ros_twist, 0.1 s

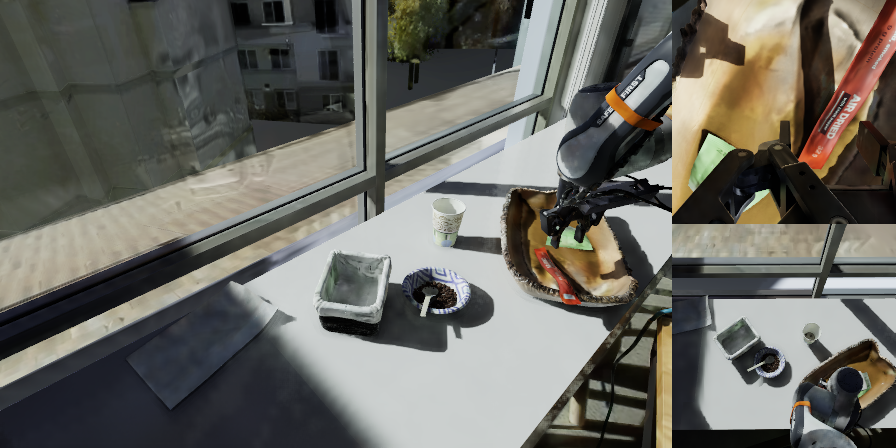R 314 -293 107, -8 -8 -99, 72 69 -11, 52. Camera 318 566 648, 50 -66 -55, -82 -57 -5

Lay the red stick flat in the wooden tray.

twist: {linear: {x: -0.002, y: 0.040, z: -0.013}, angular: {x: 0.08, y: 0.00, z: -0.32}}
gripper: {position: 0.052}
